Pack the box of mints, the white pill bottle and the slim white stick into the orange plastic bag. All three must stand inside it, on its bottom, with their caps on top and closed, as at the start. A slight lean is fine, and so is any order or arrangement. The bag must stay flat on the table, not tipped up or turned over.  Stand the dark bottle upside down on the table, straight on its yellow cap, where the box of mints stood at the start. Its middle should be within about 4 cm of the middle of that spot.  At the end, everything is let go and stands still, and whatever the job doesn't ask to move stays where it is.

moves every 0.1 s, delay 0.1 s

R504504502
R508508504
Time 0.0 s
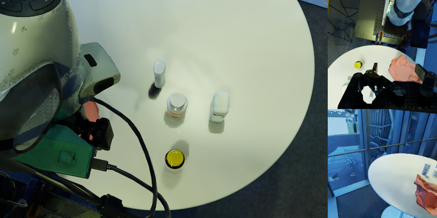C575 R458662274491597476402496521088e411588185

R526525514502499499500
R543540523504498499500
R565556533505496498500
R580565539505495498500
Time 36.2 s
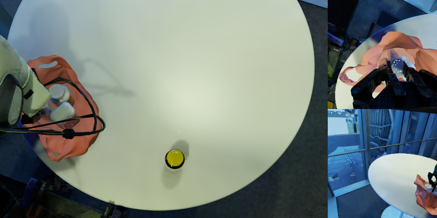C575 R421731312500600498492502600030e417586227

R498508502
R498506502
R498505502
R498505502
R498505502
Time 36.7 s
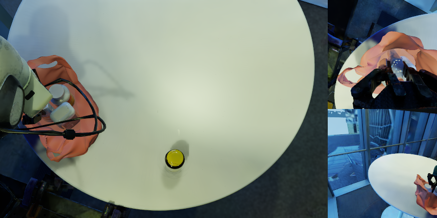C575 R421732312500600499492501600030e417587228

R498505502
R498504501500499501514
R499502501500500501514
R500502500499500501514
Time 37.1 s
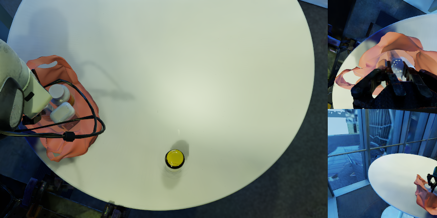C575 R420733312500600500492500600033e417587229

R501501500499499500507
hold
R502500501
R502499502
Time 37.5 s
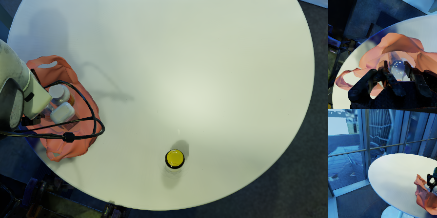C575 R420733312500600500491500600044e417587229

R501499502
hold
hold
hold
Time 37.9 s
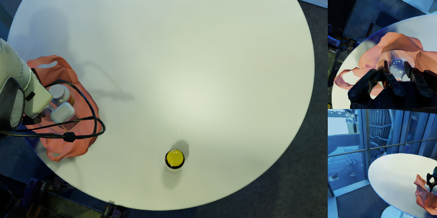C575 R420733313500600500491500600044e417587229

hold
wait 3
R500494497
R500489495499501500500
R501475496
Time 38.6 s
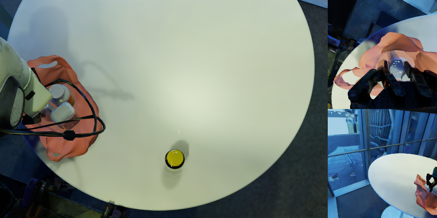C575 R420733312500600499491501600044e417587228

R501460496
R510460493500504502540
R518466488501506505540
R538478478501512510540
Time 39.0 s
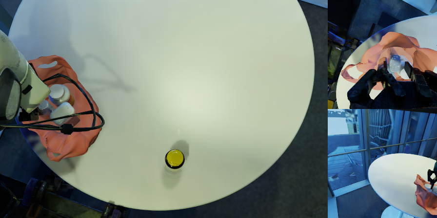C575 R421726312499600497492503600051e417586224

R553488470502517515532
R569494462503522518522
R576496458504524520513
R578496457506526520500
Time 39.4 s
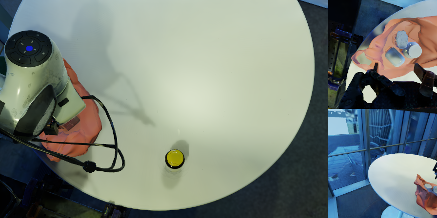C575 R439722306486599499509502600086e420585218

R577495458507526521500
R575495460509526520500
R574495463510526520500
R576497466511526520500
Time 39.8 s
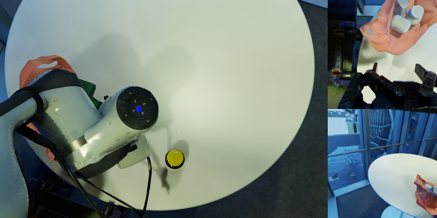C575 R464722292468594511534501594088e426585215

R579499468511526519500
R581502470511525518500
R583504471511525517500
R577507475511522515500
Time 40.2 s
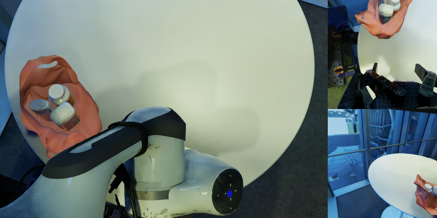C575 R487719280456584532558499581088e435587218

R572509477510520513500
R557517484508515510500
R545522489506512508500
R529522496504508505500
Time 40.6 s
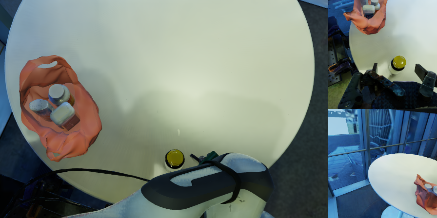C575 R508721270454573551574500567088e449593226

R519518500502505503500
R511510503501503501500
R507504505
R505499505
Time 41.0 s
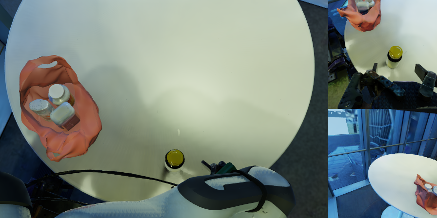C575 R512726269454571553576501565088e455597231

R504498504
R503498504
R502499503
R502499503
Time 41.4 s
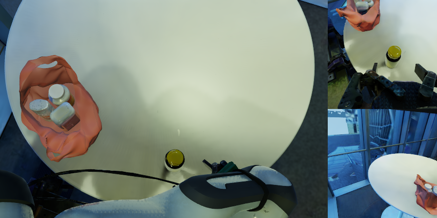C575 R512726270454571553576501565088e455597231

hold
hold
hold
hold
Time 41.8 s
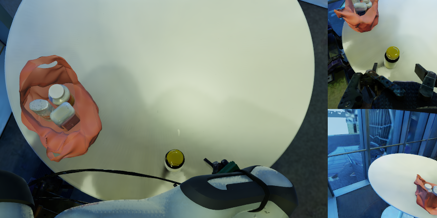C575 R513726271455571554577500564088e455597231

hold
hold
hold
R498504501500500500492
R497506502500500500492
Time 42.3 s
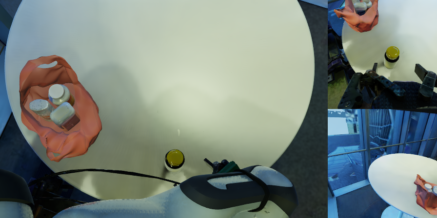C575 R513726271455571554577500564086e455597231

R492516508500500500494
R487525513
R483535518
R481542521
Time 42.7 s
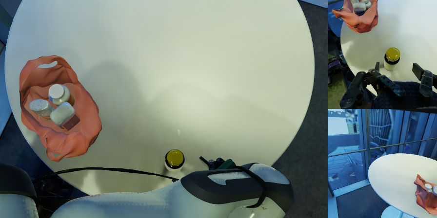C575 R511729273454570555577501563079e456598233

R481542520
R483539518
R487531514
R491524510
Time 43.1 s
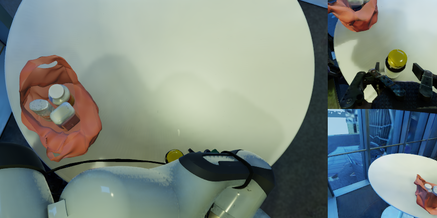C575 R505741280454570555577501564079e459603240

R495515506
R498509503
R500505501
R500503501
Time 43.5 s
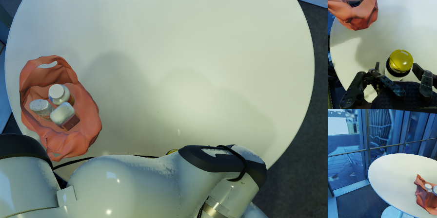C575 R503744282453570554577501564079e460604242

R500502501
R500502501
R499502500500500499460
R499500500500500499460
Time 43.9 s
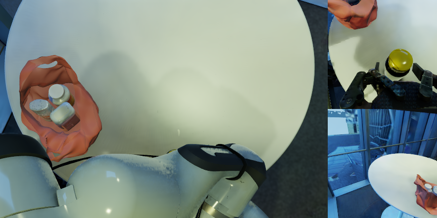C575 R503745282454571554577501564078e460605242

R499499499501500500460
R500498499501501500460
R500497499501501500460
R500497499500500500460
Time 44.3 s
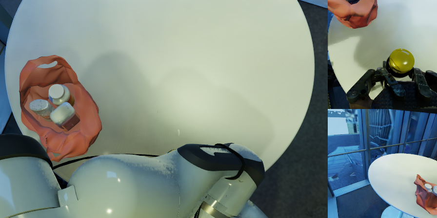C575 R503745282455571554577501564050e460605242

R501491501499500499460
R502484503497500498460
R508476510490500492490
R512470516483500487490
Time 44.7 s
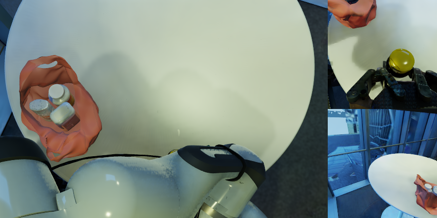C575 R505744282456572554577499563050e458603241

R517474525474500481490
R520480532469500477490
R523488534466501475490
R525495533465501473490
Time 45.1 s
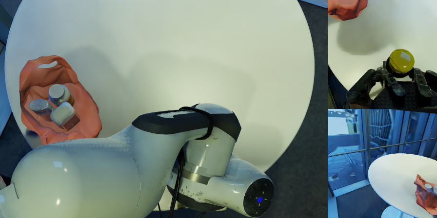C575 R511738289472590534576499564050e448598241

R530499531465502472490
R536501530464502471490
R542503531464502470490
R547505531462502469490
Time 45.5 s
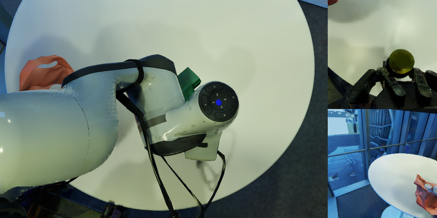C575 R516736299497600502576500565050e437599250

R550510532462502468490
R551513532461502467490
R549519530464502469490
R547524528466501471490
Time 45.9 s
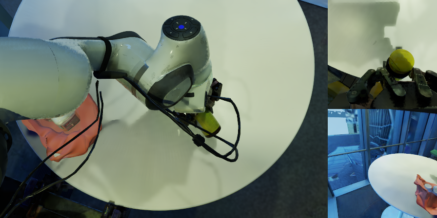C575 R524739307523593471577501564050e428613269

R540526523473500476490
R535525518478500480490
R527519513484500485490
R521512510489500488490
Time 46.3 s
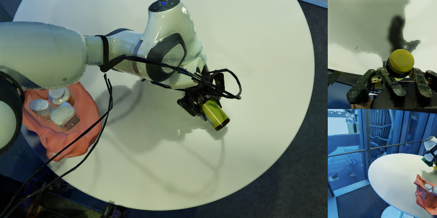C575 R531750313538579452577502564050e425635283

R516504508492500491490
R513499506494501494490
R510497505495501495490
R509498505496501496490
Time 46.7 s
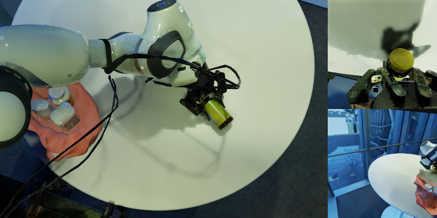C575 R534754314542574448577501564050e425643286

R508498504496501496490
R507497504497501496490
R506498504497500496490
R506498503497500496490
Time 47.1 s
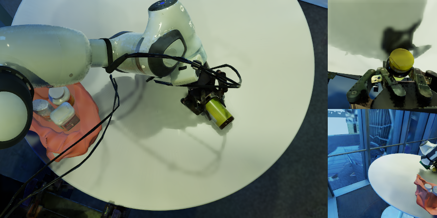C575 R534754314542574447577501564050e425644286

R506498504497500496539
R506498503497500496539
R505498503497500497539
R503497501498500498530
